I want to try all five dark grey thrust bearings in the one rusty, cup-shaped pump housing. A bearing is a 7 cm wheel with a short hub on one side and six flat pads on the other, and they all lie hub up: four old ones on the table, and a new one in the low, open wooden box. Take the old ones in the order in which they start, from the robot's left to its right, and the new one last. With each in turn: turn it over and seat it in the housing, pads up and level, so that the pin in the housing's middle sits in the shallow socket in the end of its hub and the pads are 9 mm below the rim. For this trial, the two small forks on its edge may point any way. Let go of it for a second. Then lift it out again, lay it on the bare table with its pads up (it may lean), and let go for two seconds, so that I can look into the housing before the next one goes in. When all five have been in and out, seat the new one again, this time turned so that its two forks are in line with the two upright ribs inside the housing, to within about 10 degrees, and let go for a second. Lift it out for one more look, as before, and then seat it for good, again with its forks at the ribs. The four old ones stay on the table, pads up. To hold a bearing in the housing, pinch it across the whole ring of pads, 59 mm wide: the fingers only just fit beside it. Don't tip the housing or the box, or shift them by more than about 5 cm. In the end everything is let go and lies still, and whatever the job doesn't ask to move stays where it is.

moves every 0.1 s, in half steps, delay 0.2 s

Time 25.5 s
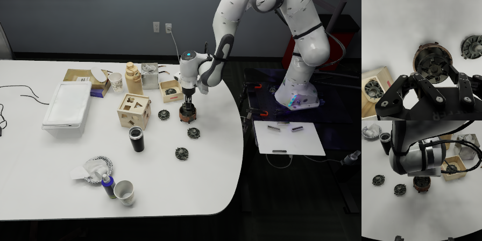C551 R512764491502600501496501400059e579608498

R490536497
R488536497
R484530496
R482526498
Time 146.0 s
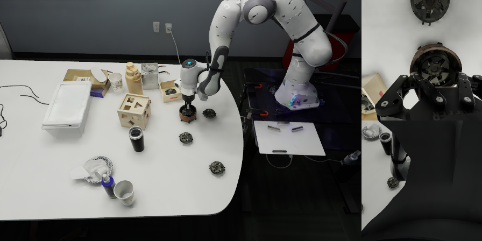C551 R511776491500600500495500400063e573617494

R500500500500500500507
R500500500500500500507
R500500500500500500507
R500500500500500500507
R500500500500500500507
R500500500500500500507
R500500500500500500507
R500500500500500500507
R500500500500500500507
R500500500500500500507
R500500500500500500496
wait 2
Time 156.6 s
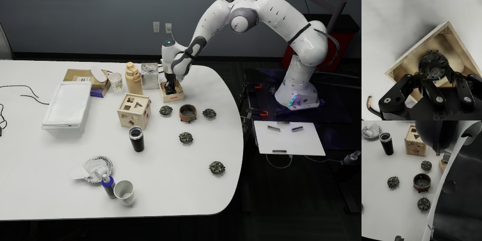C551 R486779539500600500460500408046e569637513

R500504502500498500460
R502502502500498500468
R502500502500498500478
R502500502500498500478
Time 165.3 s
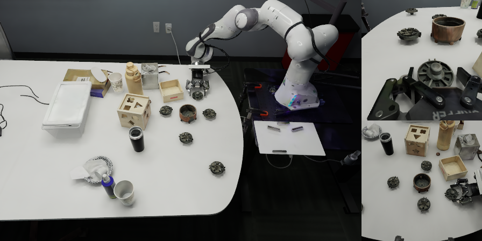C551 R527784529498540408400502504088e593664550

R503496492
R502492496
R502490498
R500490500
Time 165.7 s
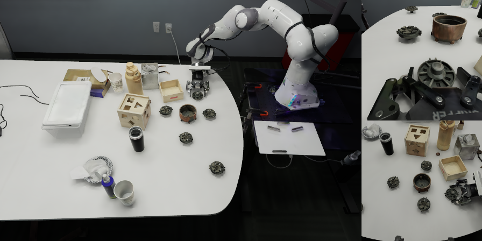C551 R527785528497541409400500503088e593664550

R502494502
hold
hold
hold
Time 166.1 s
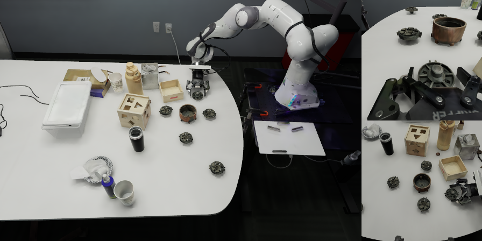C551 R527783528496541409400500504088e594662550

hold
R498504500
R498504500
R498504500
R498504500
R498504500
R500504500
R500504500
R500504500
R500504500
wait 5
R498502502500498498460
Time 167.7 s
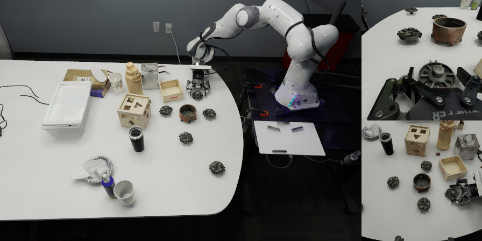C551 R528784528496541409400500504088e594662550

R498502502500498498460
R498500502500498498460
R500500500500498498460
R502500500498498498460
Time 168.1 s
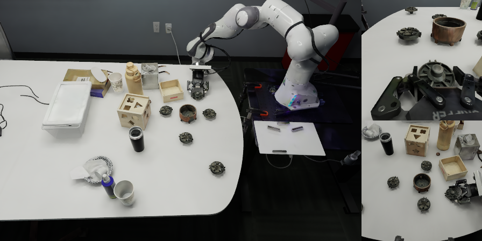C551 R527784528496541409400499504070e594663550

R502500500498500498460
R502500500498500498460
hold
hold
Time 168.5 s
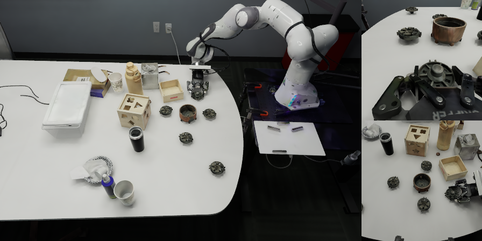C551 R527784528497541409400500503070e594663550

hold
hold
hold
hold
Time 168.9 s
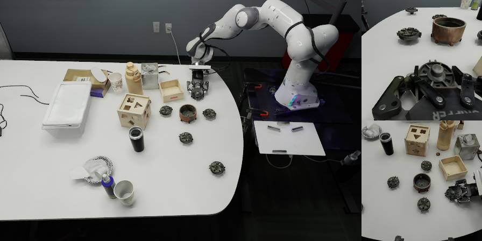C551 R527784528497540409400500504070e594663550

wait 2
R502486500501496510490
R502472500502492518490
R502448496505478551490
R503424494506464579490
R503414488509450609490
R508410485509442630490
R512420479510436642490
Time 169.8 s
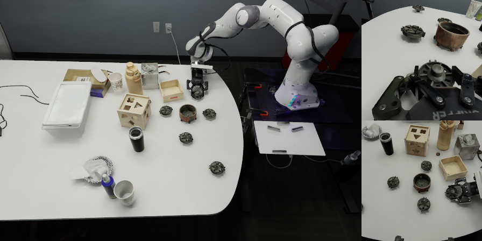C551 R526780528499542409405471488070e595660551

R517434474510432648490
R519450470509428650490
R519460468509426650490
R515468467511424650490
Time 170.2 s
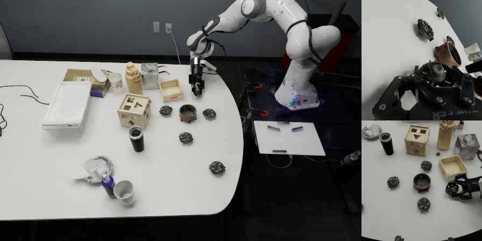C551 R526774526498545411455420460070e601654555

R511472467511422652490e558474528
R507478467509420652490e556486526
R505486466509420652490
R501494468508422645490
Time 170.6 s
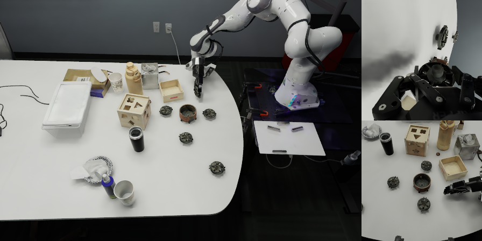C551 R528773523500549413535418454070e608653559

R499500470506424641490
R496506476504434623490
R494508479502444607490
R489508485500460580490
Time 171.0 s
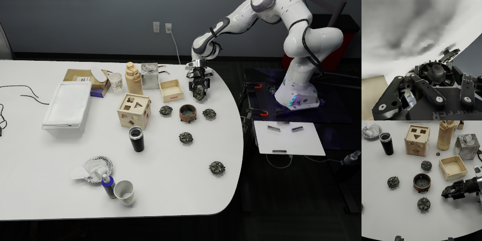C551 R530776520501553415591463479070e613657562

R487504487500474560490
R485494492500486540490
R482484496499492528490e508494503
R482476498498496520490e506486503
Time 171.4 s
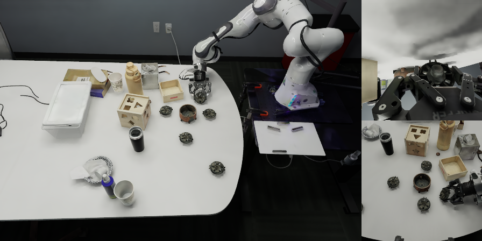C551 R531781518500553415599491495070e616662563

R482474500498498516490
R482480500499498514490
R484484498499500514490
R486490499499500510490
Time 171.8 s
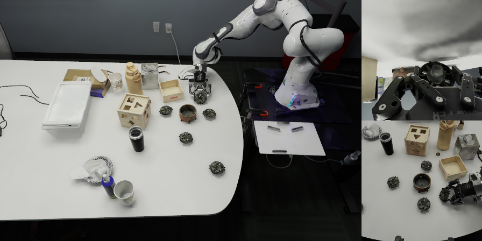C551 R531782518500553415600495497070e616663563

R486494499499502508490
R488494497497502508518
R488492497497500508518
R490492497497500508518e492490497
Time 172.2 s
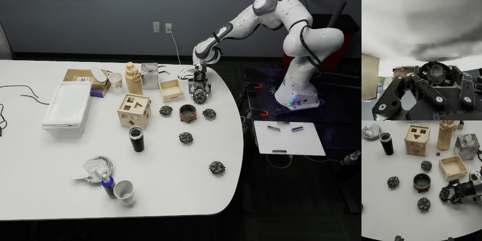C551 R530782518499554416600497497070e616663563

R490490497497500508511
R490492499499500506500
R496496502
hold
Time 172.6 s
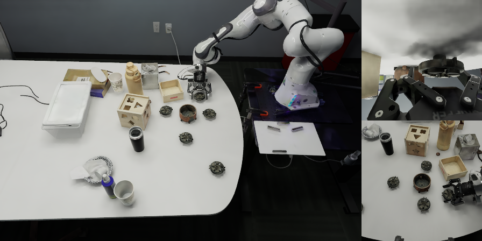C551 R529781517497552414600499496088e616663563

hold
R504500502
R504498502
R504498500
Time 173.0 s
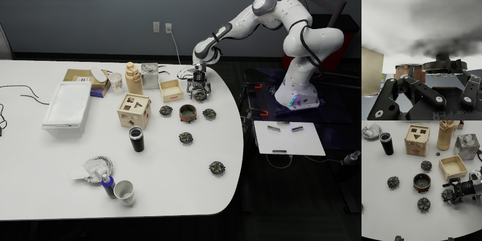C551 R528781518497552415600500497088e615663562

R504498498
R504500496
R505500494
R502490496506500501500
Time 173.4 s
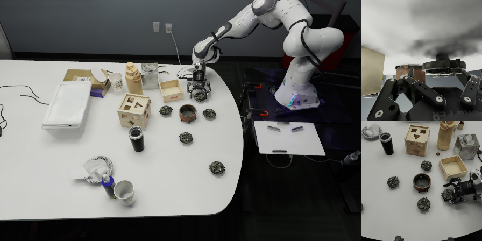C551 R528781518498553415600500497088e615661562

R502482498514500499500
R504468504534500499500
R507456509555500495500
R513454515575498493500
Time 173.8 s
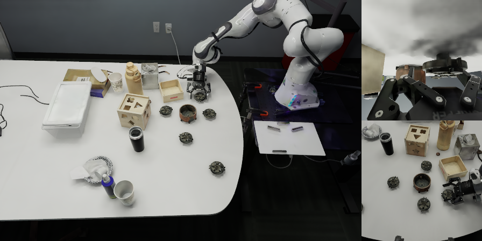C551 R527780518496557418600502496088e614656562

R518454518589498491500
R522462522598498490500
R524468524599498490500
R520472526598498490488
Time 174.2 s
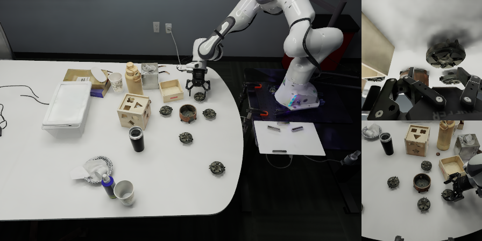C551 R526777521495583445600502495088e608637555

R512470523593500493488
R504470519581500496491
R501474510568500499500
R504484502548502499500
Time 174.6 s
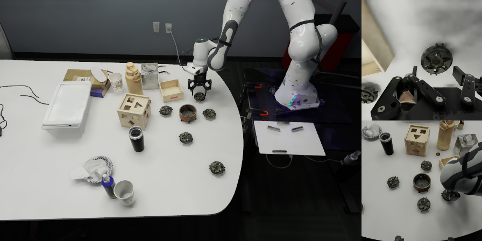C551 R528775526500599490600500497076e591617532

R510498499534502497500
R516510498518502498500
R520518500508502497500
R520520498
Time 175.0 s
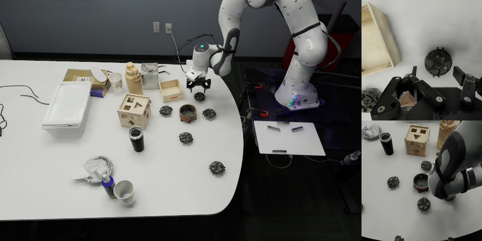C551 R526770527499599513600501497076e582610511

R520520496
R517520490
R517520488
R513520487
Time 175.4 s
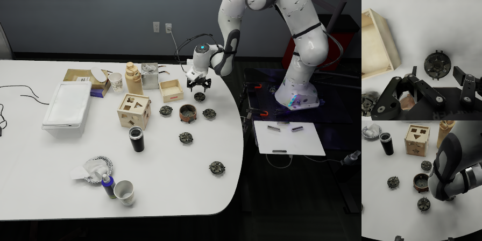C551 R527771528499599514600501497076e581609508

R509518491
R503514494
R498510496
R494506499
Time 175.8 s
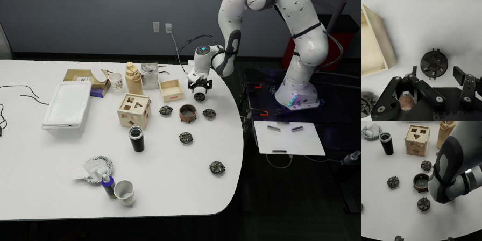C551 R530772527501599514600500497076e581610508

R492502503
R491502505
R493502505
R496502502
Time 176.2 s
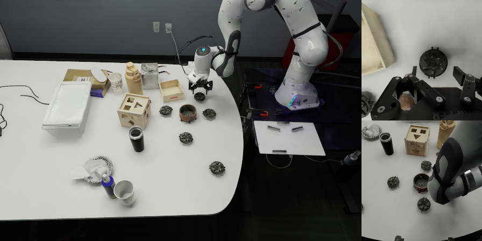C551 R529773526501599514600500496076e580611509

hold
hold
hold
hold
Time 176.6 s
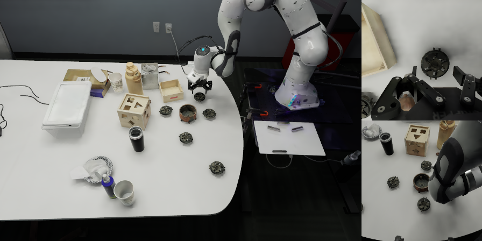C551 R529773526500599514600500496076e580611510

hold
R504502502496500500500
R504504502492500499500
R508514505484500500500
R509524509480498502500
R509532511480500500500
R507538509484500500500
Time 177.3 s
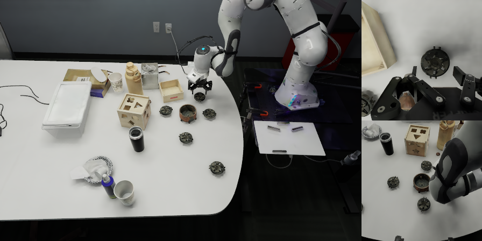C551 R529774526500600508600500497076e582612514

R500534500488500501500
R497528494492498501500
R493516491
R493508491
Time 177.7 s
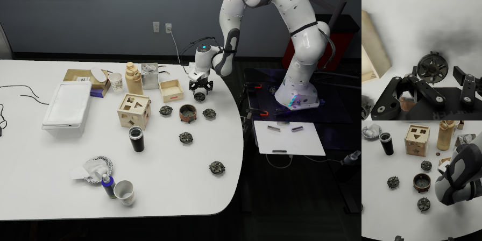C551 R531779528500600502600500496076e583616522

R494502495
R496502498
R496502498
hold
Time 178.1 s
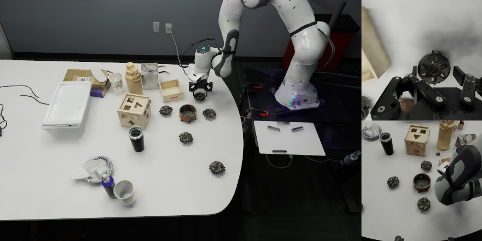C551 R530780528500600502600500497076e582617522

hold
hold
hold
hold
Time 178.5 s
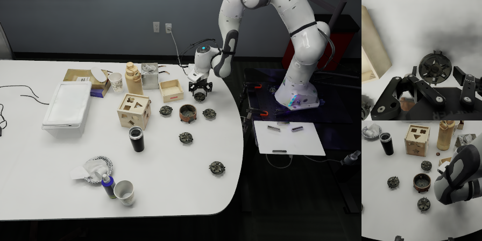C551 R530780527500600501600501497076e582617522

hold
R502498500500500500460
R502498500500500500460
R502498500500500500460
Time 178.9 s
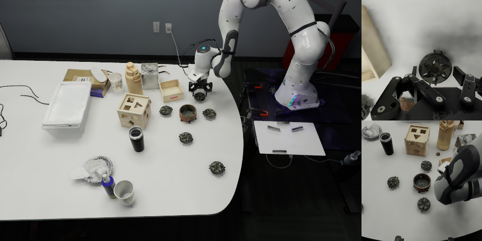C551 R530780527499600501600501497074e582617523

R502498500500500500460
R500500500500500500460
R500500500500500500460
R500500500500500500460
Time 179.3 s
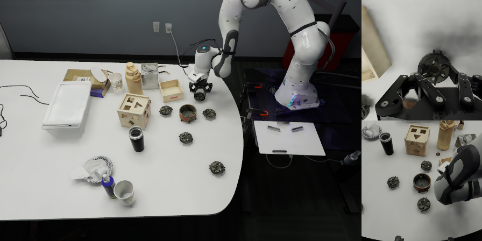C551 R530780527500600501600501497059e582617523

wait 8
R500482498500502500490
R500466498
R493426487500518500490
R490388477502530500490
R482368454502562498490
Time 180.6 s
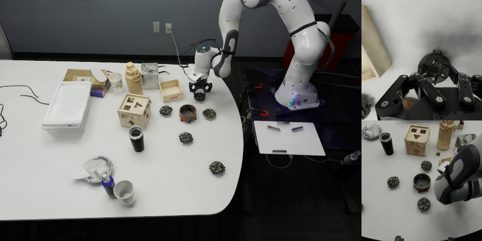C551 R529779527498600500600502495059e584615522

R481362432503588494490
R477386409503608494490
R474414397503620492490
R471442391503626492490
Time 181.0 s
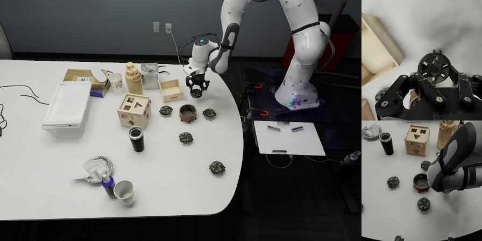C551 R522764519497600498591502460059e586607516

R468462394503632492490
R467478408503628494490
R462488418503622494490
R464502436505604494490
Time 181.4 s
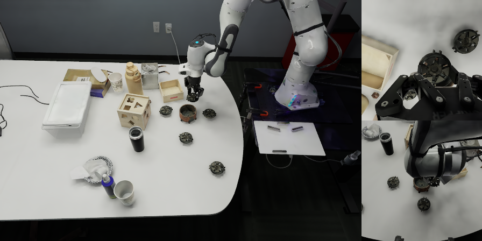C551 R517759501498600498549499413059e585602502

R465516448505588494490
R475526469505560494490
R481532486505540494490
R486524499505522494490
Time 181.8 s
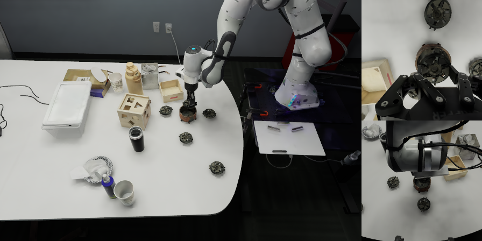C551 R513760491498600498506498400059e582604493

R489512505504514496490
R489500505504508498490
R490494503504506498490
R492492501504506498490
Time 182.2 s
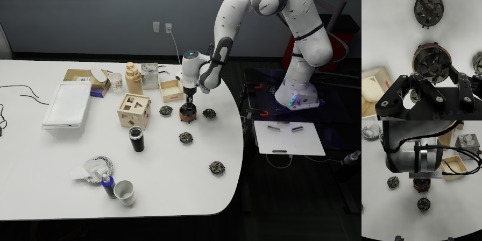C551 R512764491499600498498498400059e579607491

R492492499504506498490
R494492499
R498494498
R502496500
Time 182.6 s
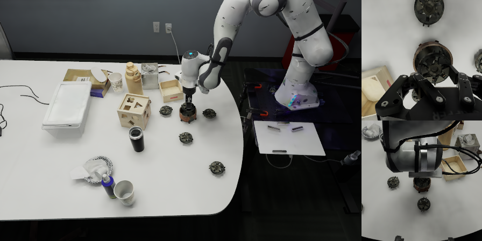C551 R511764491499600500496500400059e579607491

R504498502
R504498502
R504498502
hold
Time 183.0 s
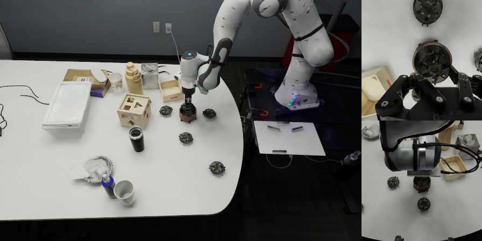C551 R511763491500600500495500400059e579607490

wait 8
R502504500
R502510498
R502514498
R502520498
R502526498
R502530498
R500534498
R496534500
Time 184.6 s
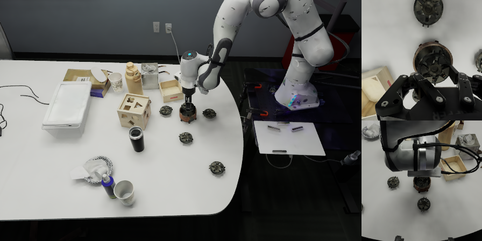C551 R511764491501600501495501400059e579607490

R492534499
R488528499
R484524500
R482520500
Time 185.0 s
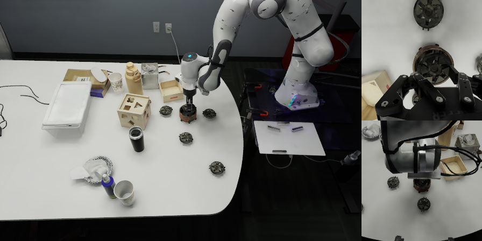C551 R513766491502600500495501400059e578608490

R482520500
R484524500
R484532500
R486534501
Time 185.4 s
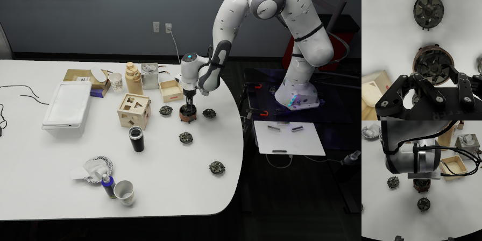C551 R513767491502600500495501400059e577609490

R488534501
R488526501
R488520501
R488518501
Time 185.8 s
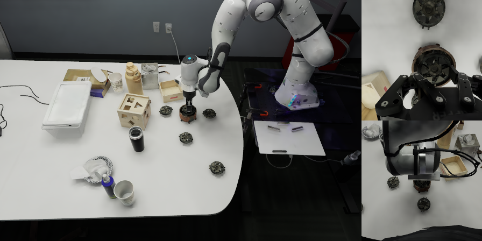C551 R512770491502600500495500400059e576611490

R490520501
R490522501
R492524501
R490522501
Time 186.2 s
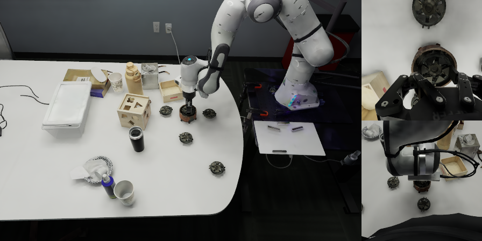C551 R512771491501600500495500400059e575612490

R490518501
R490514501
R490512501
R490512501
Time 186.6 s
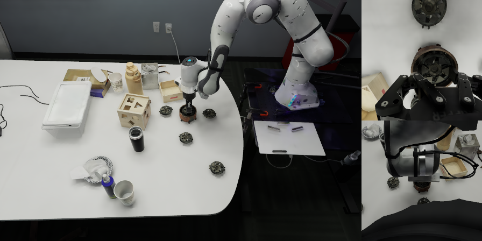C551 R512772490501600500495500400059e575613490

R492512501
R496508502
R498506502
hold
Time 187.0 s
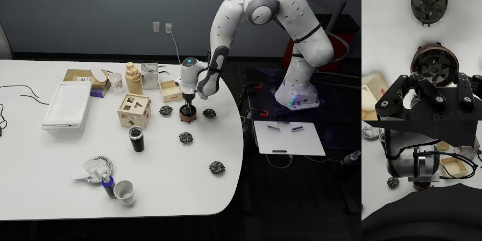C551 R511774490500600500495500400059e574614490

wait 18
R502500500
R500502500
R500504500
R500508500
R500510500
R500512500
R500514500
R500518500
R500520500
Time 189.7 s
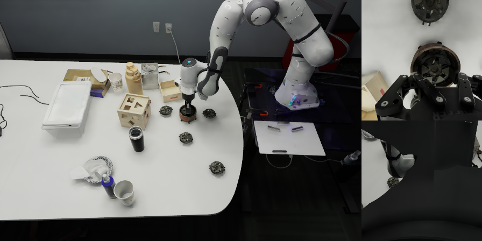C551 R511774491500600500495500400059e574615490

R500522500
R498522500
R496522500
R496522500
R496522500
R496522500
R496522500
R500500500
hold
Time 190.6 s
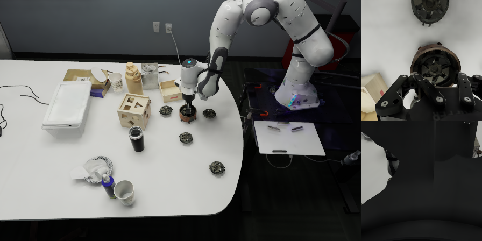C551 R511775491500600500495500400059e573615490

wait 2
R500496500
R498494500
R498494500
R498494500
R498494500
R498494500
R498494500
R498494500
R498498500
R498500500
R500504500
R500506500
R500508500
R500510500
R500514500
R500516500
R500516500
R500514500
R498514500
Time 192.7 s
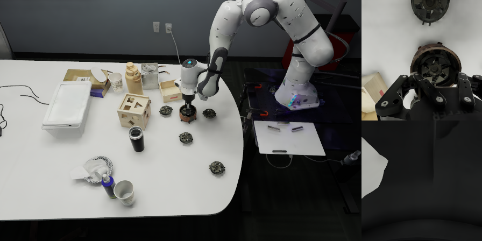C551 R511775491500600500495500400059e573616490

R498514500
R498512500
R498510500
R498508500
R498508500
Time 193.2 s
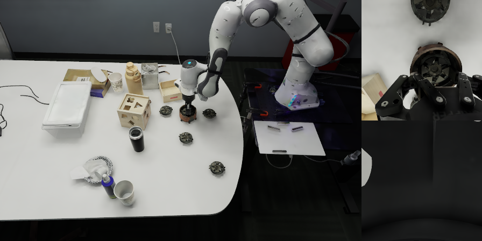C551 R511776491500600500495500400059e573616490

R500504500
R502498500
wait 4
R502498500500500500514
R502496500500500500512
R502496500500500500512
R502496500500500500507
R502496500500500500507
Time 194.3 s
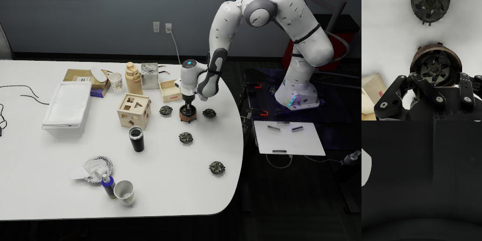C551 R511776491500600500495500400063e573616490

R502496500500500500507
R502496500500500500507
R502496500500500500507
R502496500500500500507
R502496500500500500507
R502496500500500500507
R502496500500500500507
R502496500500500500507
R502496500500500500507
R502496500500500500507
R502496500500500500507
R502496500500500500507
R502496500500500500507
R502496500500500500507
R502496500500500500507
R502496500500500500507
R502496500500500500507
R502496500500500500507
R502496500500500500507
R502498500500500500496
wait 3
